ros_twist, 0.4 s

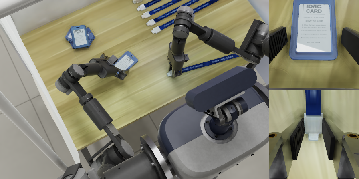R 378 -153 17, 0 -1 -100, -98 19 0, 25. L 510 27 16, 18 -59 -79, -96 -29 0, 73. Camera -137 310 1518, 32 -17 -93, -48 -88 0

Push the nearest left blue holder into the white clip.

right_twist: {linear: {x: 0.000, y: 0.000, z: 0.000}, angular: {x: 0.00, y: 0.00, z: 0.00}}
right_gripper: {position: 0.015}
left_twist: {linear: {x: 0.004, y: -0.001, z: -0.018}, angular: {x: 0.00, y: 0.00, z: 0.00}}
left_gripper: {position: 0.075}
